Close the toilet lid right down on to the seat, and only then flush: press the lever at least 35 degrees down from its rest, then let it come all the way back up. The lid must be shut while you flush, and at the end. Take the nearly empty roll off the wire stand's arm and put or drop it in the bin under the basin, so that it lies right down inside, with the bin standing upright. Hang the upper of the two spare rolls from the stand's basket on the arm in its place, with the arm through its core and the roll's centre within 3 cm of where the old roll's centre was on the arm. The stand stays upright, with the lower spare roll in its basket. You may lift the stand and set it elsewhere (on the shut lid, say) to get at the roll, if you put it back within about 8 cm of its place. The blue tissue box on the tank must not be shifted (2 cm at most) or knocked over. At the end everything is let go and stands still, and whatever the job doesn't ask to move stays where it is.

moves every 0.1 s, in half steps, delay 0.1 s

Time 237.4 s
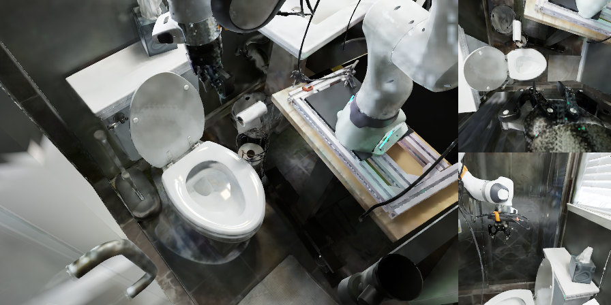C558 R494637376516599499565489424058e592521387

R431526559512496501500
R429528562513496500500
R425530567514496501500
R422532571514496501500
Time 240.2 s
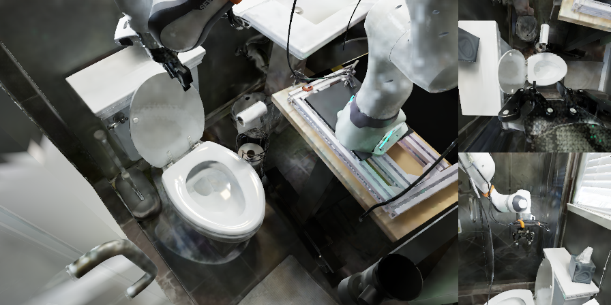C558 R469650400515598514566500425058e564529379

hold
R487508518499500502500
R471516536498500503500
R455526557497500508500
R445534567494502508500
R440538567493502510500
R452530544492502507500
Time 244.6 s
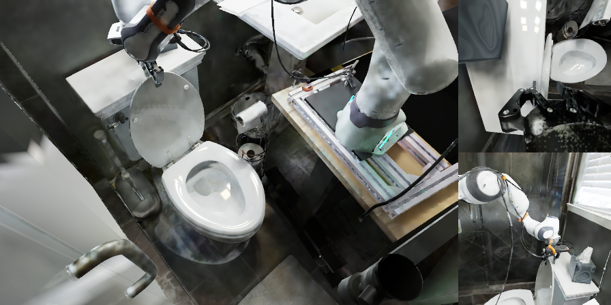C558 R439686436498600507567507427058e533558389

R579486427518504499500
R592480424522504497500
R586480435518504496500
R590484433518504496500
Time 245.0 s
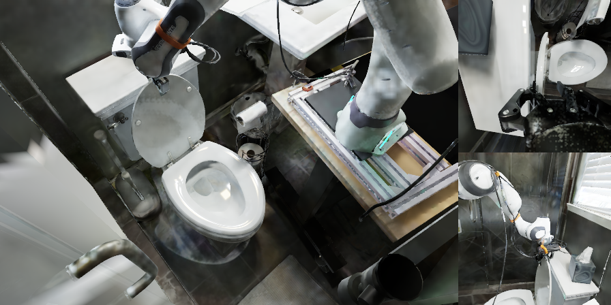C558 R445686426498599515567512427059e536554381

R593488435519506494500
R591490441521506496500
R593494435522506494500
R593498435524506495500
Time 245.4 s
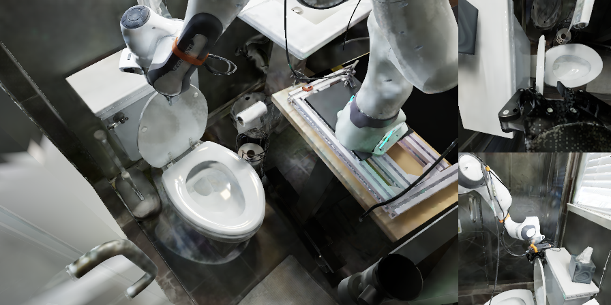C558 R452686418501598522567515427059e539550374

R593498435526508495500
R593502435528508496500
R591504435528508496500
R589506437528508496500
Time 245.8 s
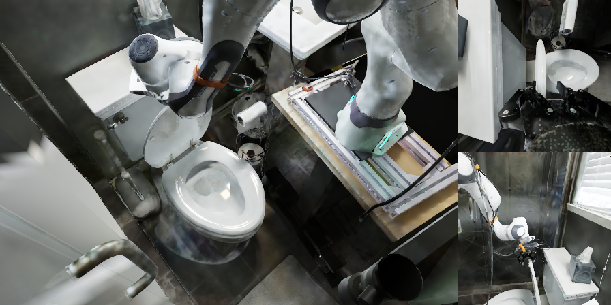C558 R464689405506594534566522428059e544549361

R587512443528508496500
R584516451531508496500
R578516459531510496500
R574520461532510497500
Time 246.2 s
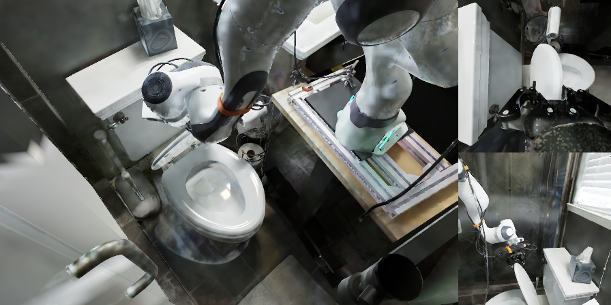C558 R475694393509590543565527429059e548550350

R570522463534510498500
R567522467534508498500
R563524469534508501500
R560526470533508502500
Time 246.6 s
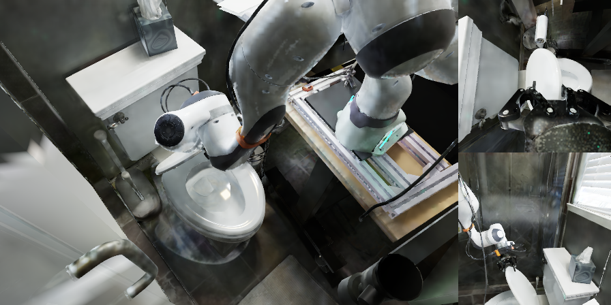C558 R484700384513585552563533430059e550554340

R557528470535508504500
R556534472534508505500
R552536471532508507500
R548538473532506507500
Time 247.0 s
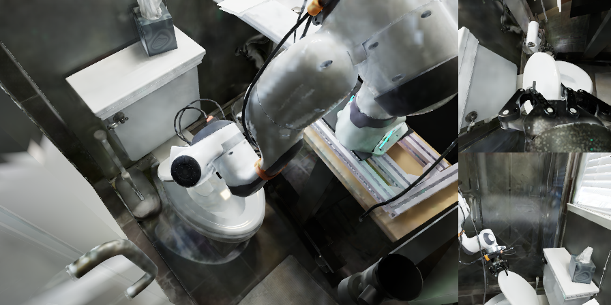C558 R494709375514577562561542433059e554562329

R546540475531506508500
R544542475530508510500
R542544477529508512500
R541546478528508513500
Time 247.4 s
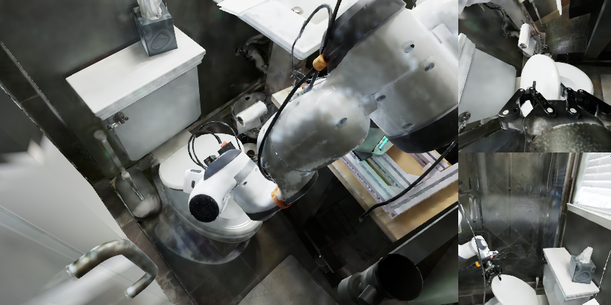C558 R502719367512571569559550437059e557572321

R537548480529506514500
R534548481529506514500
R532550484528504516500
R529552484527502518500
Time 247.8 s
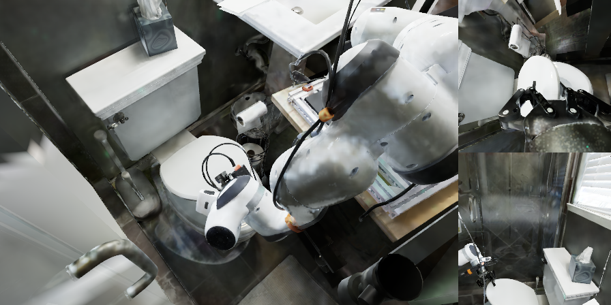C558 R508729361510567574556557440059e561582315

R528550486527502518500
R524552488524500518500
R522552491523498520500
R518550493520498520500
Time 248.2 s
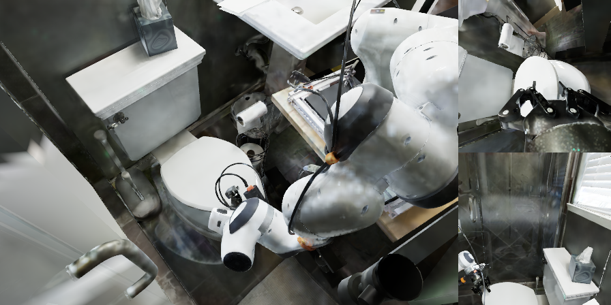C558 R514742356506563578553564444059e565595310

R515552496519496522500
R511554498517496520500
R505542504516496519500
R501544506514494518500
